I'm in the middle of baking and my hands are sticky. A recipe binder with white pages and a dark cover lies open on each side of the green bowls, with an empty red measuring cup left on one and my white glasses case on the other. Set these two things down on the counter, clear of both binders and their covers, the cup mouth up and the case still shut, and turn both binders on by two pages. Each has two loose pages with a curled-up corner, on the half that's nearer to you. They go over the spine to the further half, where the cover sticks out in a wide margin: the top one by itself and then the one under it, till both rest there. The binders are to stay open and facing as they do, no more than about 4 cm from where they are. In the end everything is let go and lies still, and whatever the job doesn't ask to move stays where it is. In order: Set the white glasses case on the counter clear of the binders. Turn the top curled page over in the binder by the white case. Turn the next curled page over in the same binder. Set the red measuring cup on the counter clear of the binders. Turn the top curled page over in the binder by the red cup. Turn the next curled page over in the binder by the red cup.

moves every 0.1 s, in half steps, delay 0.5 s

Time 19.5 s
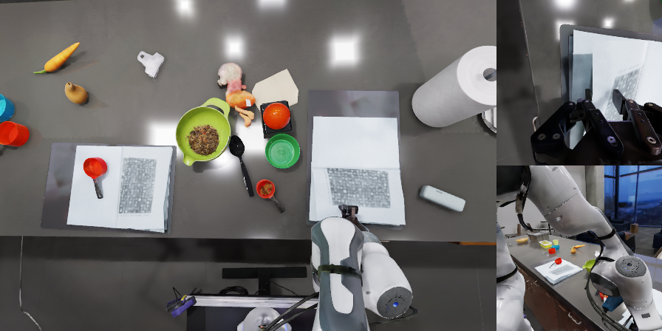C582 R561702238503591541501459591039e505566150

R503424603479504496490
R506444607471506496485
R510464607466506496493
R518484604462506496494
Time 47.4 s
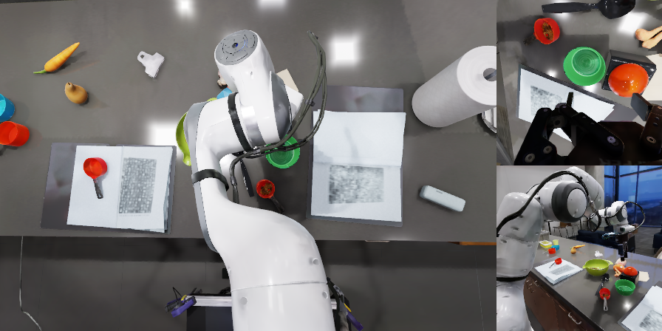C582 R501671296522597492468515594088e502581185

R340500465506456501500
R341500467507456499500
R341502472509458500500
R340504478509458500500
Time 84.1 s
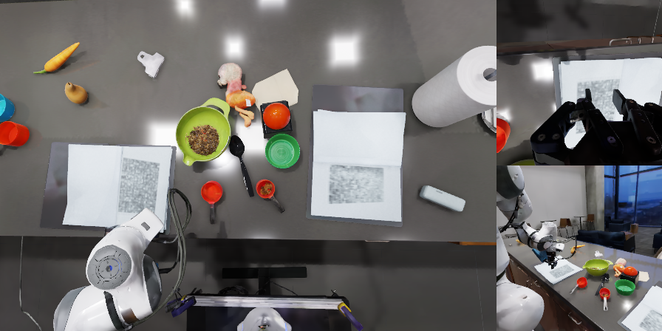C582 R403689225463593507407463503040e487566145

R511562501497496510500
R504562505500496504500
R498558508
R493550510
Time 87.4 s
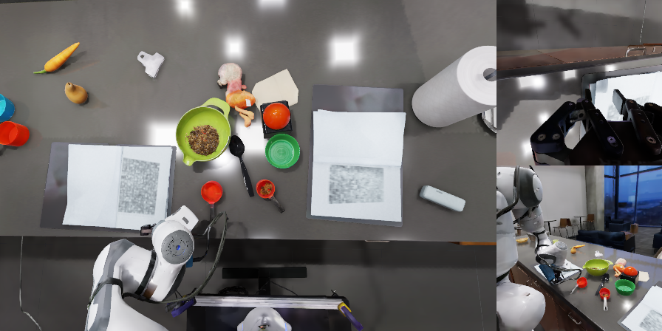C582 R409712223452588502412452502040e480570160

hold
hold
hold
hold
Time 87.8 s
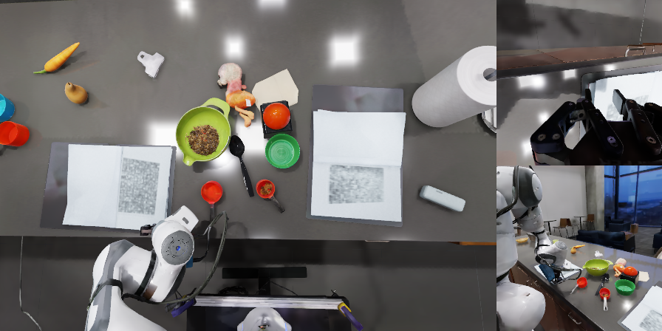C582 R410712223452588502412452502040e480570160

R491500500
R484500501498500504500
R478500502
R473500504
R470500505
R470498505
R472494506
R475490505
R477482506
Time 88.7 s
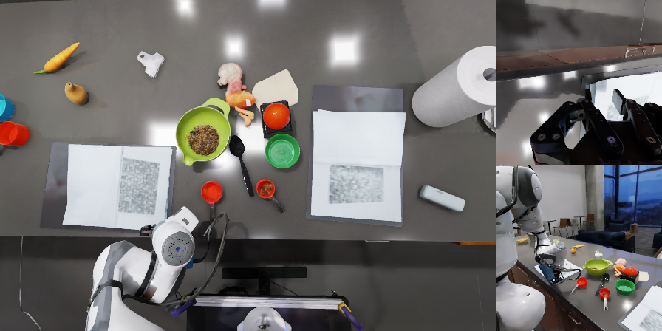C582 R409712222452588502413452502040e480570159

R478474504
R476464503
R472454501
R470448498
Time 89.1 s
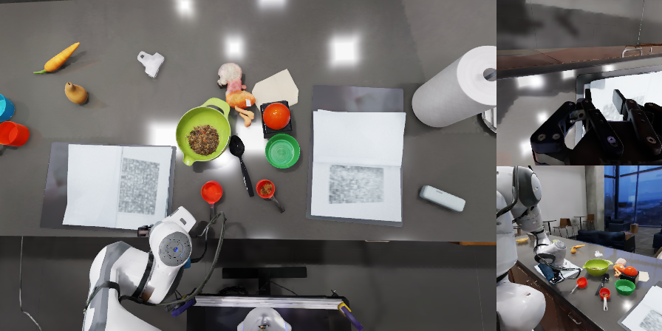C582 R407711222451587502413451501040e480570159

R470444498
R468440497
R465440498
R461438498
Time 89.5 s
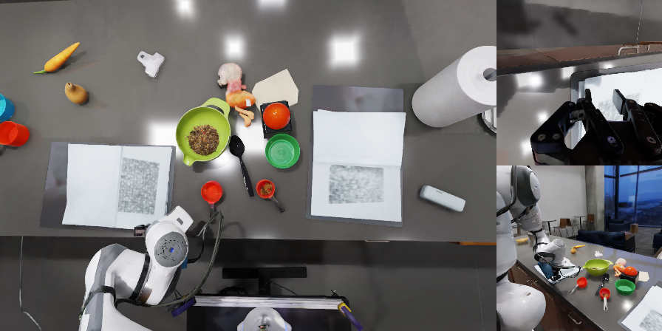C582 R405707223451587503413451502040e481569157

R456438498
R448438500498500499500
R443436502501502498500
R432436505505504494493
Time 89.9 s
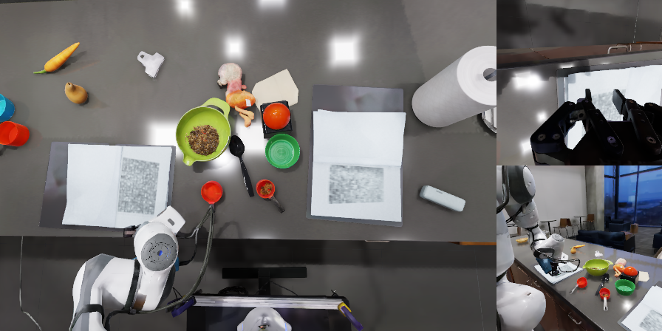C582 R401699223450587503413450502040e483568152

R425436506508504488493
R416444510510506480489
R411450515512508477495
R424466517509508478500
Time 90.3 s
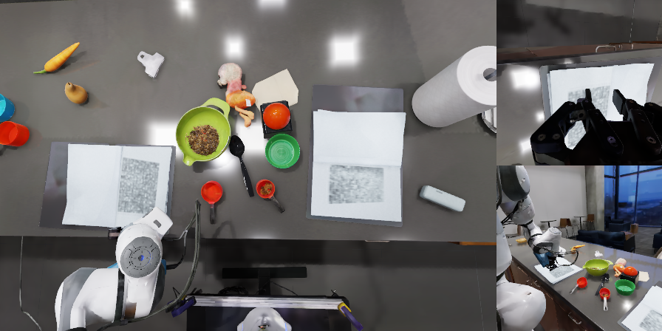C582 R395689224450586504414450502040e485567148

R417480520508508475494
R411492524508506472494
R414500527506506471495
R402506528506506471500
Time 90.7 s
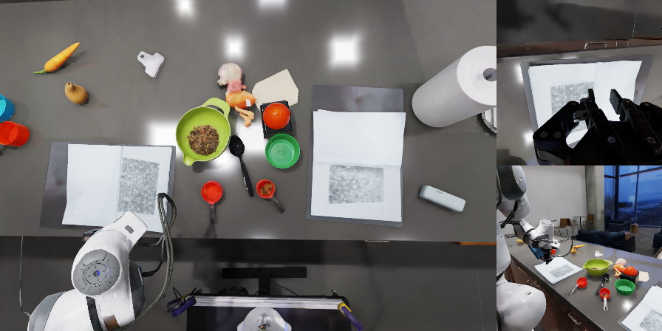C582 R385679224457590510410457501027e485566146

R397512530507506470500
R401516530506506471500
R396524532506506471500
R394532535508506471500
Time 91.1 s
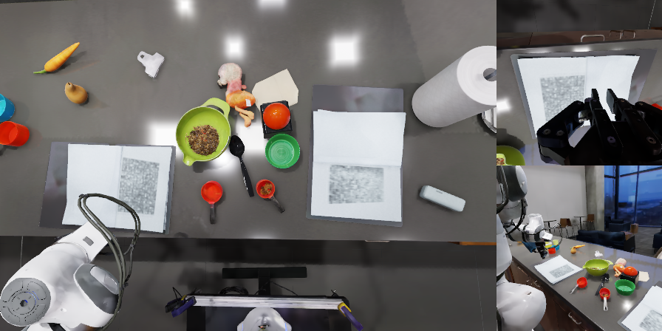C582 R375674224469593518405468500021e482568149

R404536538508504472500
R401546539510504472505
R401554543511504470505
R408552543512506472500
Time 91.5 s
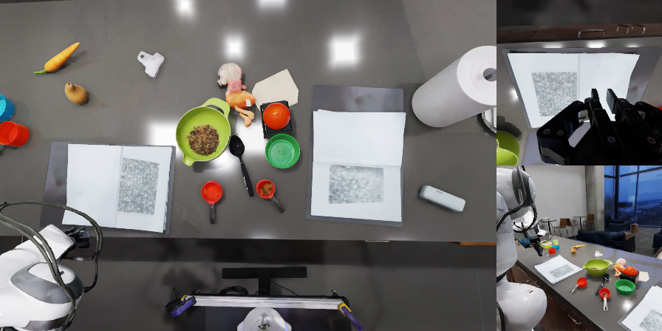C582 R363673224482596522402481501021e474572158

R404556543513506471508
R402558542515504467508
R416550540514504473506
R426522534509506482517
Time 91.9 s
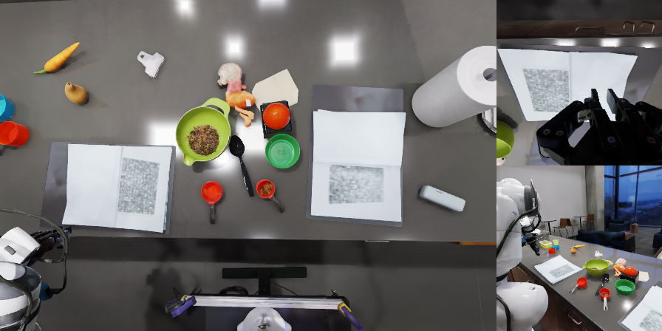C582 R352676225495596526400495500026e462580165

R441494531507506490517
R467464530505506494530
R487446525505504496521
R519444519505502496528
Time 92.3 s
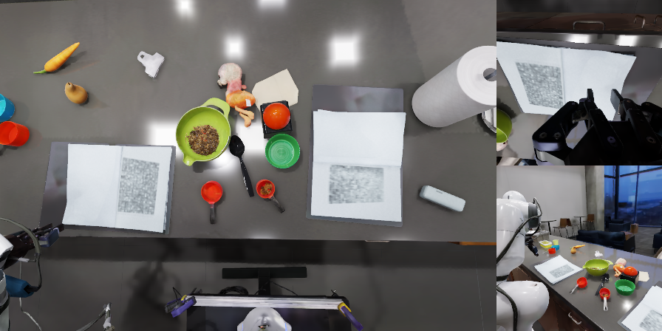C582 R340681226508595531400509499034e449591169

R545446510503500495519
R554458505501500494519
R560468502501500494510
R551488502499500493507
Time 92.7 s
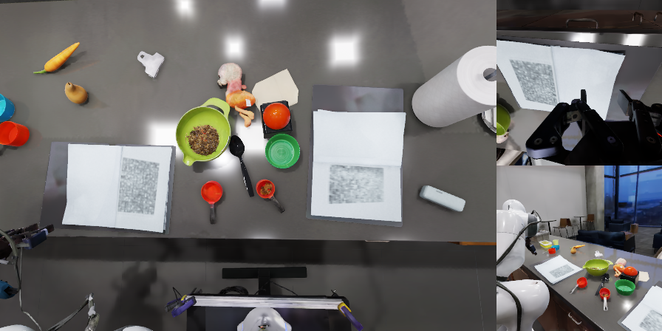C582 R334676226511594532401511502062e441598169

R538502500497500494500
R527514500496500495500
R519518503496500495500
R516518504
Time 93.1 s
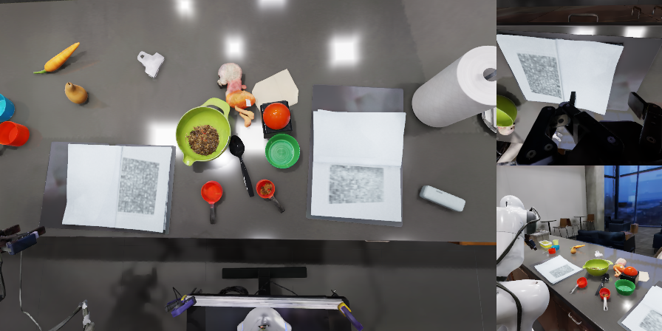C582 R337667227510593535401510503088e443595168

R515516506
R512512506
R507506504
hold
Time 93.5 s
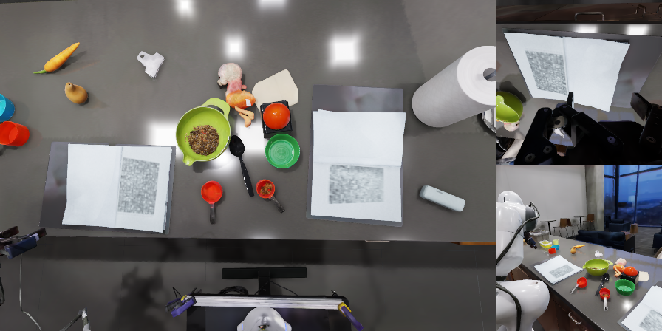C582 R340666226512593535401511503088e446591167

hold
hold
hold
hold
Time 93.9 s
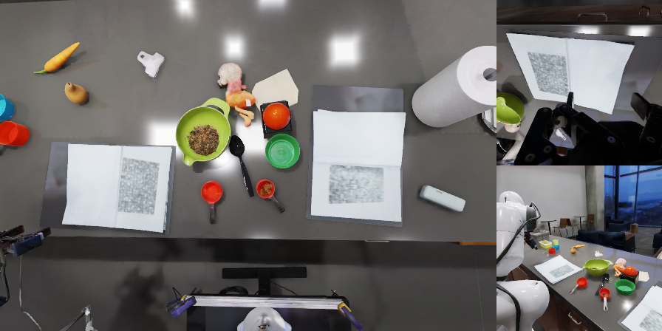C582 R342668227513593534401513503088e447591167

hold
hold
R519506503498500504500
R538512501495498509500
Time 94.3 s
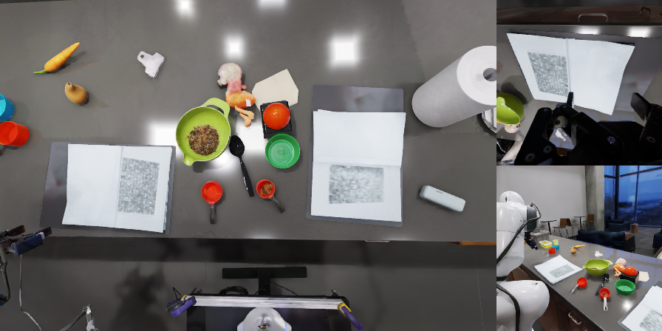C582 R342668227513593533401513503088e447591168

R562520503494498517491
R581522504493496523491
R598524501493496526493
R608524495492496528493
R614524489492496528493
R614526485492496528495
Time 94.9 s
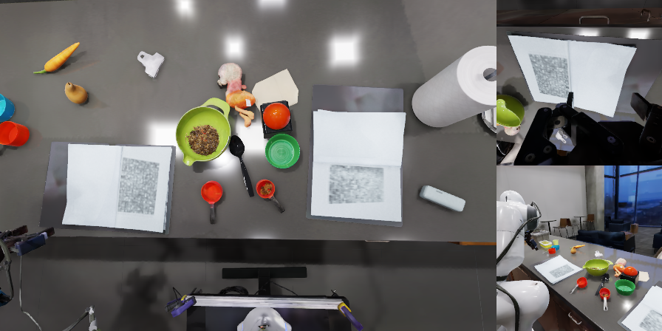C582 R344670227511595531401511502086e451588168

R591518486496496521500
R588516487498498521493
R583516487496496525493
R590520488494496529493
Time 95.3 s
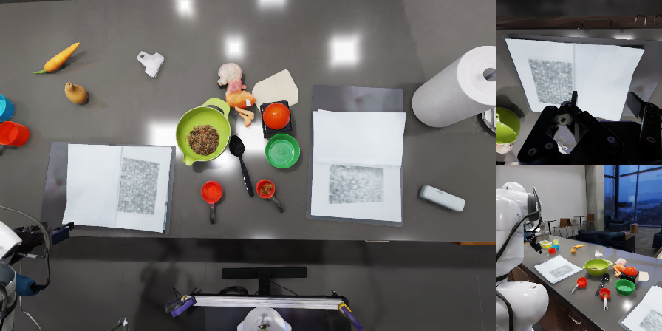C582 R356674229498597525400498501071e463579166

R577514495498498521500
R581516497498498521493
R579516496497498523493
R586522495496498525495
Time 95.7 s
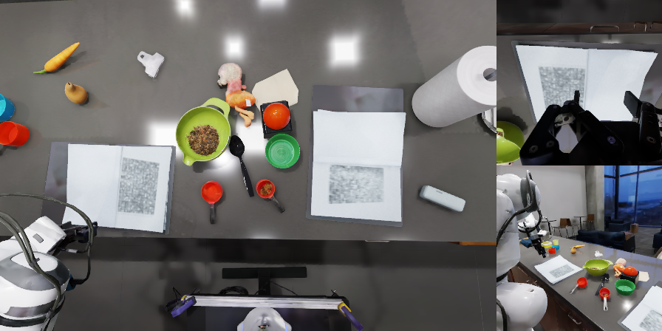C582 R369678228488597520401488500067e473572160

R573516502501498521500
R575522503501498521493
R573528502500498522493
R580538503499498524495
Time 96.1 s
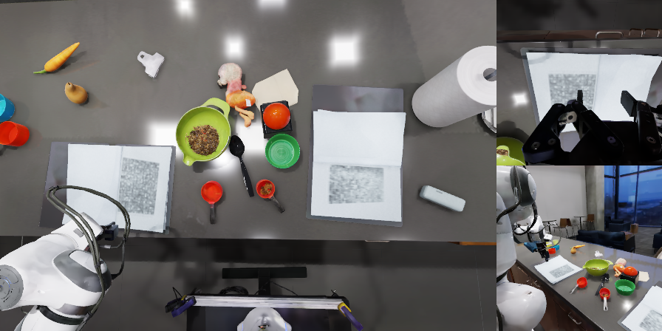C582 R380682227477596514403477500057e480569154

R566530507502500519500
R562536507502500519493
R556544504501500521493
R558554501498498521495
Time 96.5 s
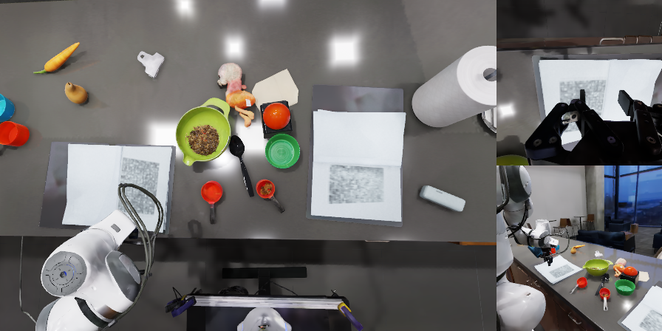C582 R391687225466594508406466501050e483567150

R549544505501498516500
R542548506498498512496
R529548504495498513500
R525550504495498513500
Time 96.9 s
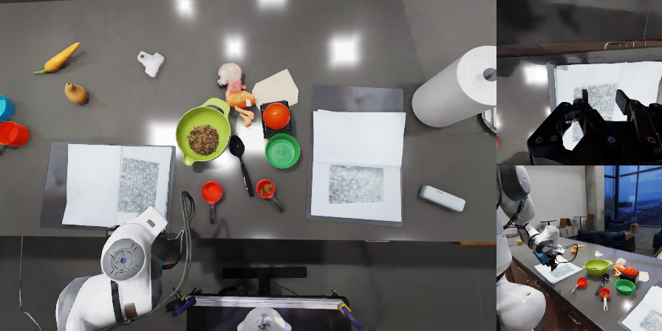C582 R400693225455589504411455502043e485567149

R519540507497498510500
R512538511
R505536512
R500534513
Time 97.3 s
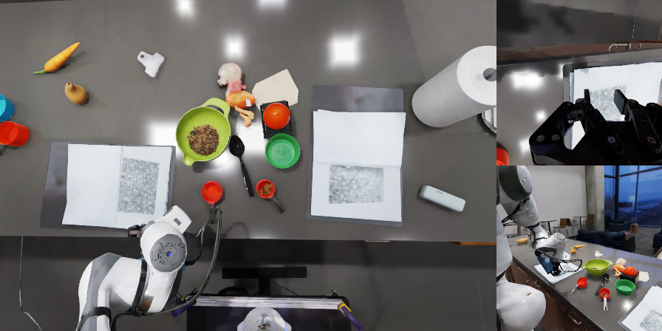C582 R408700224447585503415447502039e485567151

R499530515
R497528519
R496528521
R493528521
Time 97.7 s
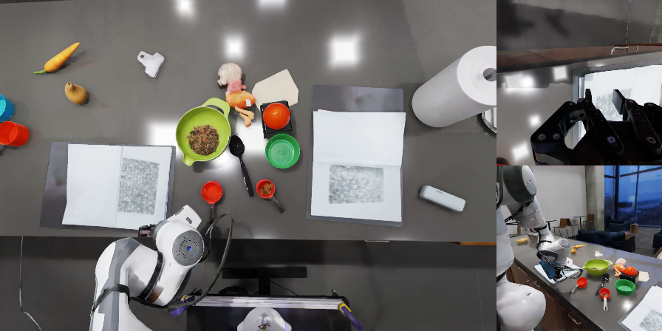C582 R410705223444583501417444502039e484568154

R493530521
R496528521
R496522521
R499518520
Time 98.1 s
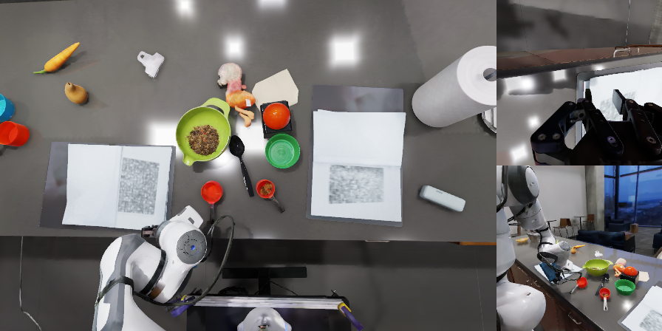C582 R410707222443582500418443502039e483569156

R501514521
R501512521
R501512521
R502512519503504495500
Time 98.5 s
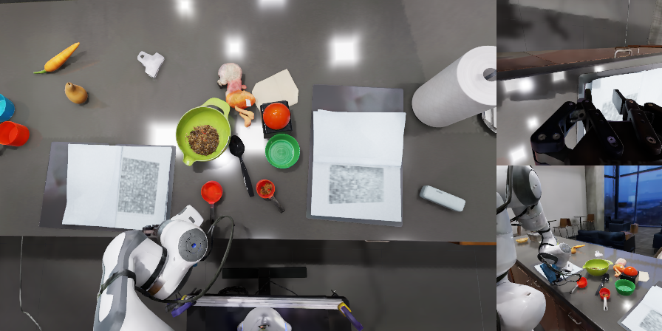C582 R409710222443582500418443502039e482570159

R503510515
R503506508
hold
hold
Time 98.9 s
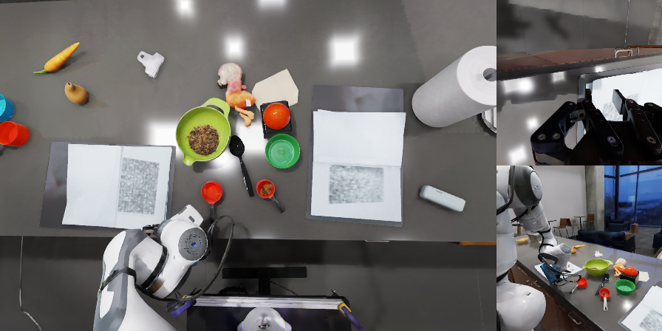C582 R409710223443582500418443502039e481570160

hold
R499496497
R499496497
R499496497
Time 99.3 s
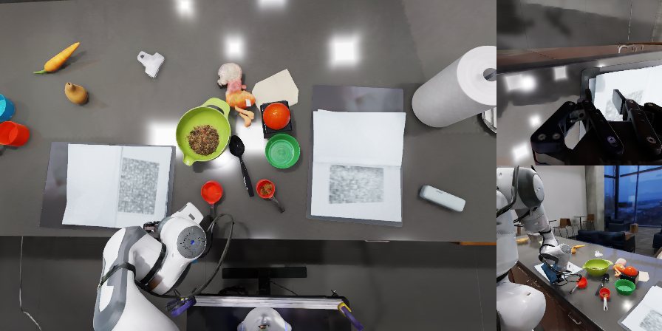C582 R409712225444583502417444502039e480571162

R500498496
R500498496
R499498497
hold
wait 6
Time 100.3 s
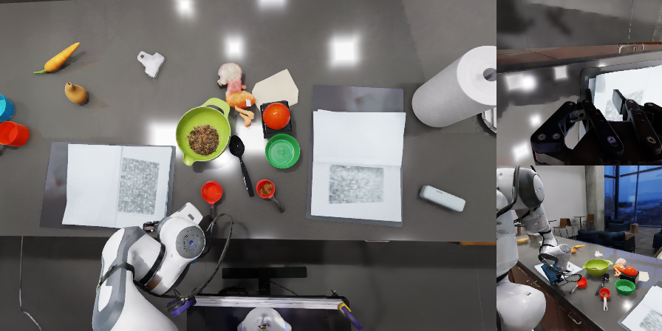C582 R409712225444583502417444502039e480571162

hold
R496498498
R491498500
R487498500
R484498501
R484500501
R486502502
R487502503
R487504503
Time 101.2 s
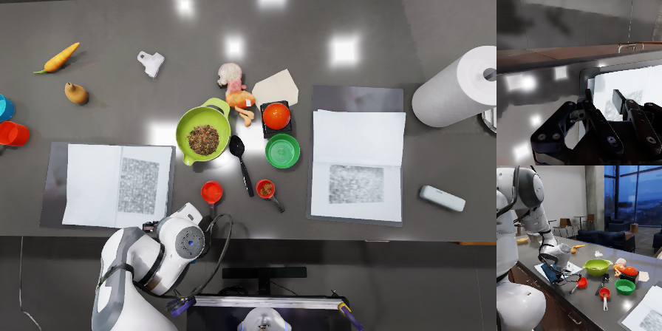C582 R408712225444583502417444503039e480571161

R487500503
R487498503
R487494503
R487488503
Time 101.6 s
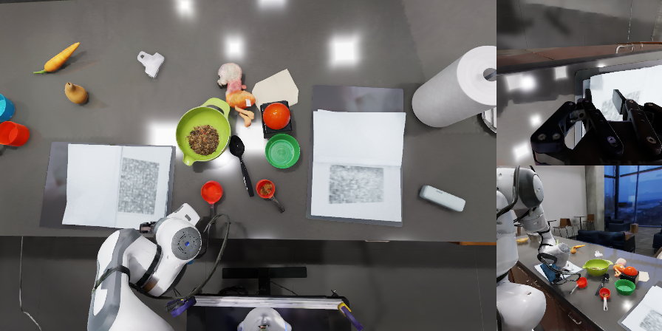C582 R407711225444583502417444502039e480571161

R487482503
R488476501
R487470500
R485466499
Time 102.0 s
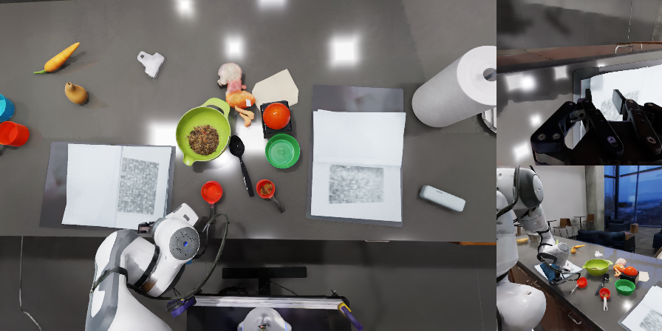C582 R406711225445583502417444503039e480571161

R483460498
R480456499
R479452498
R476452499
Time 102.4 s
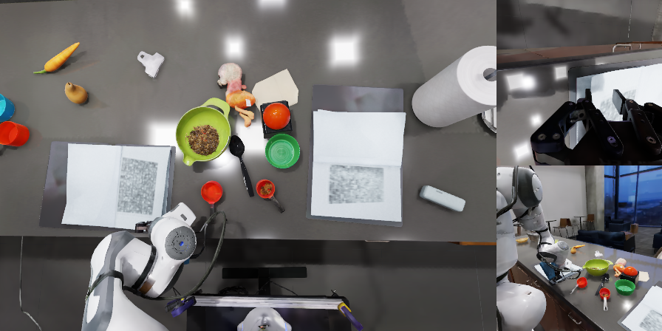C582 R404708225445583502417445503039e480570159

R471448499
R467448499496496503500
R462446499494496503500
R460446499494496503500
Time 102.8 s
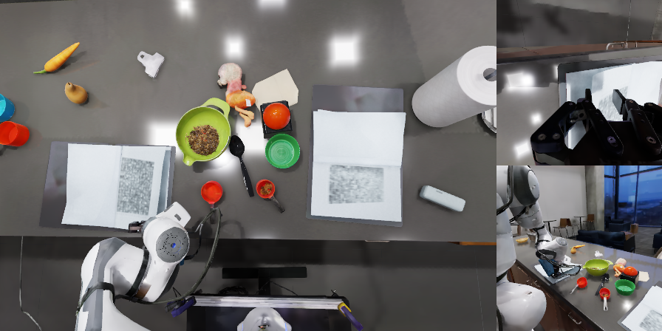C582 R402702226445584503416445502039e482569156

R460450499495498502500
R462456500
R472474497495498502500
R483488494493496501500
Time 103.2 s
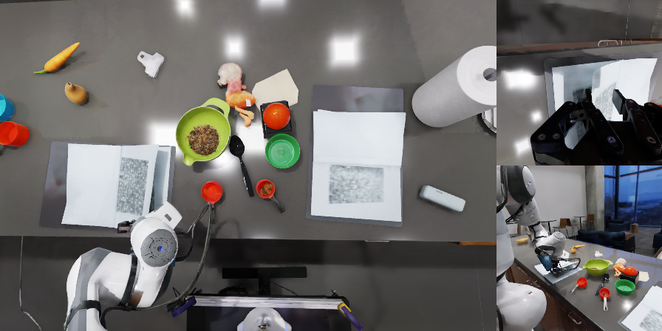C582 R398694228446584504416445502039e483568153

R493500492493496501500
R497504492493496501500
R497504492493496501500
R497504492493496501500
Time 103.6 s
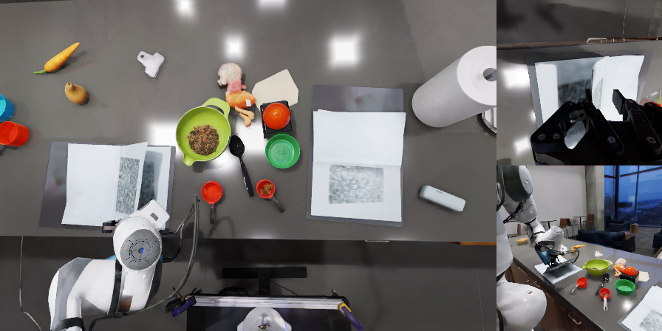C582 R392686229445584505416445502039e484567151

R500504496495496502500
R502502501
R502502505
R502502505
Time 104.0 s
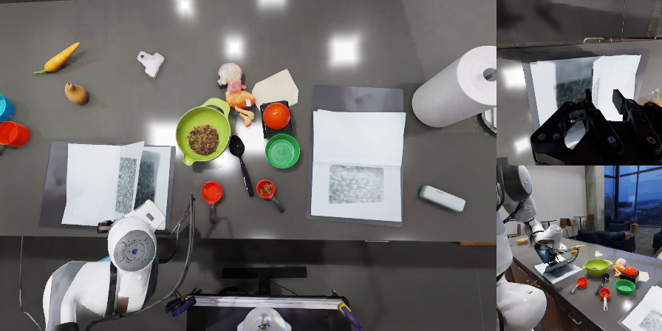C582 R392686228445584505416445502039e484567150

R500502504
R499504502
R499504502
R499504502
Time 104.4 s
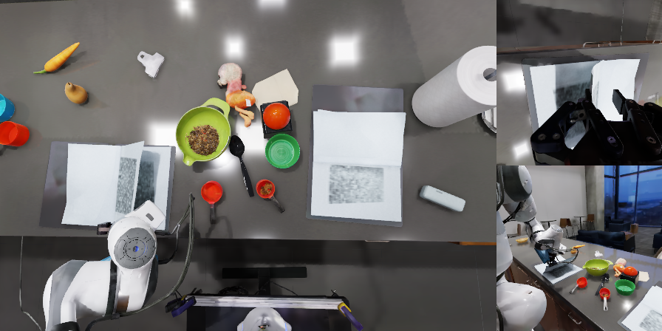C582 R391686227445583502417445503039e484567150

R499504502
hold
hold
hold
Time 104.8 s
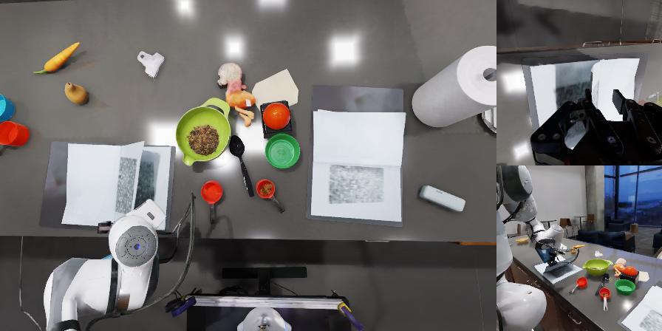C582 R392686228445583502417445503039e485567151

hold
hold
hold
R487488503500502496500
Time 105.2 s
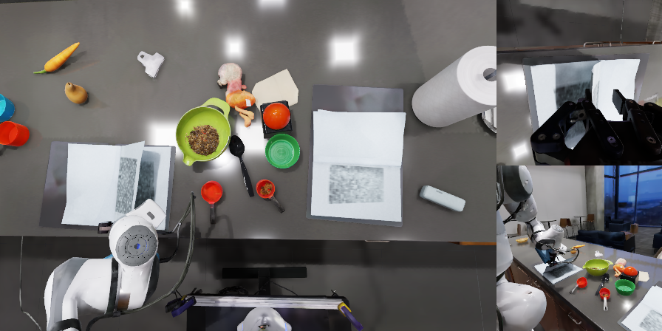C582 R392686228445583501417445502039e484567151

R475478505501502494500
R457466509502502488493
R442458508501504485493
R427458507500504482491
R418460507498506481500
R410468508499506479493
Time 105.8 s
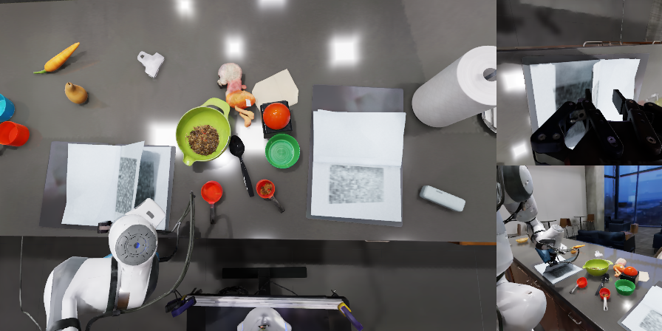C582 R391685229445584502416445501039e484567151

R405474509499506479500
R401484509499506479493
R397492512499506479500
R393500510499506479500
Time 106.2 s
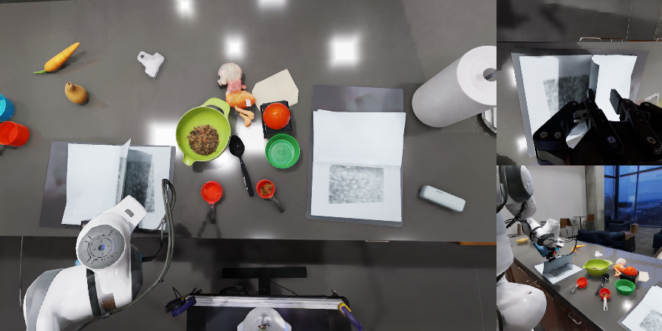C582 R383679231453588504412452500028e482568153

R393506508499506479500
R391514507501506480500
R393518506501506480500
R393526506501506480500
